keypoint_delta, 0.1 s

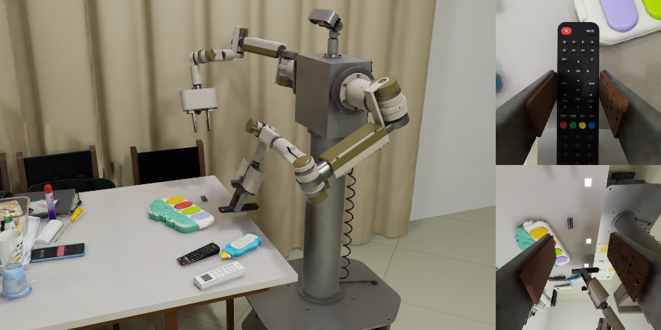R -194 596 2083, 11 95 -30, 94 -1 34, 50. L -45 795 1733, -42 90 -15, -35 0 94, 40. Camera 871, 0 34 94, 100 0 0

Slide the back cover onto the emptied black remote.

R501500498504499501496499498 L504529506514501462486500536
